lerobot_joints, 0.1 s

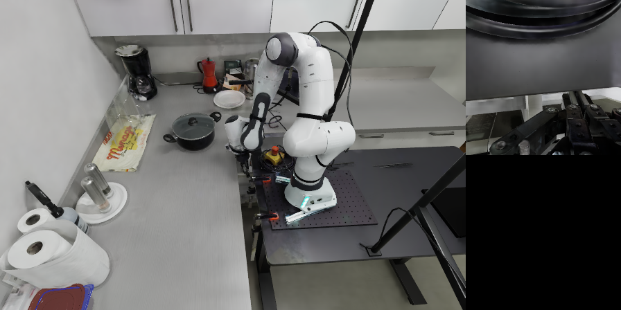R joints -81 33 25 -149 -46 154 -7, 208 -204 -12, -25 23 -94, 8 97 22, 0. Camera 347 608 983, -5 -70 -72, -100 7 0
{"j1.pos": -81.4, "j2.pos": 33.5, "j3.pos": 25.3, "j4.pos": -149.2, "j5.pos": -45.8, "j6.pos": 154.2, "j7.pos": -7.2, "grip.pos": 0}

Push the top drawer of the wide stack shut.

{"j1.pos": -81.1, "j2.pos": 33.9, "j3.pos": 24.8, "j4.pos": -149.0, "j5.pos": -46.3, "j6.pos": 154.5, "j7.pos": -7.1, "grip.pos": 0}
